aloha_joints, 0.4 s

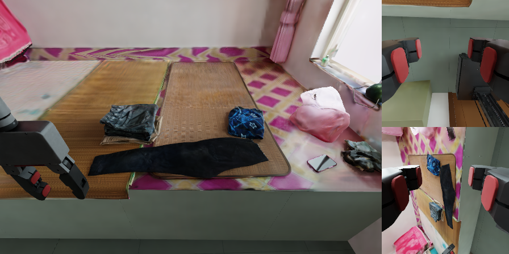R joints 157 30 121 116 143 -112 -47, 258 -494 505, 77 3 -63, -64 2 -77, 106. L joints -149 -61 127 -113 -72 132 -66, 464 426 246, 2 -1 -100, -1 -100 1, 106. Torso joints 513. Base. Head 0 39. Camera 133 0 796, 78 0 -63, 1 -100 0
[-2.596, -1.071, 2.213, -1.967, -1.258, 2.296, -1.146, 1.00, 2.741, 0.522, 2.118, 2.019, 2.503, -1.958, -0.827, 1.00, 0.513, 0.000, 0.000, 0.000, 0.000, 0.685]

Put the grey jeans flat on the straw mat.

[-2.596, -1.071, 2.213, -1.967, -1.258, 2.296, -1.146, 1.00, 2.741, 0.522, 2.118, 2.019, 2.503, -1.958, -0.827, 1.00, 0.513, 0.016, 0.010, 0.000, 0.000, 0.685]
